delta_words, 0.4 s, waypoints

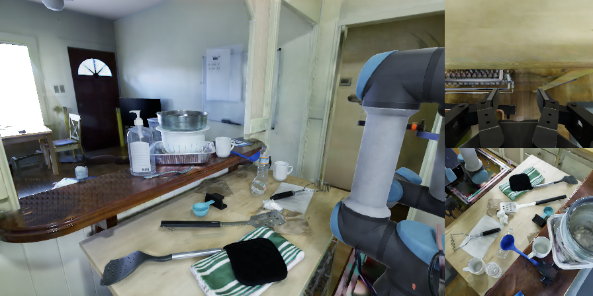R 563 553 782, -35 89 29, 65 1 76, 51. Camera 525, 0 28 96, 100 -2 0

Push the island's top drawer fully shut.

R right 8 up 38 near 10 tipaway 4 tipleft 4 open 34
